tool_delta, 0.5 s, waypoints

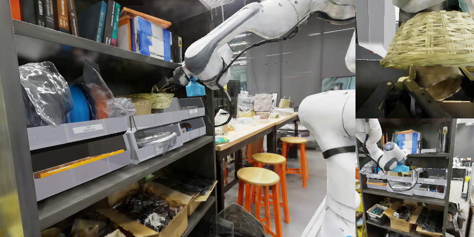R -80 -38 779, -78 42 47, -51 1 -86, 60. Camera 624, -1 11 99, 100 5 0

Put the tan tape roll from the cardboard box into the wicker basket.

R499500499499500500467
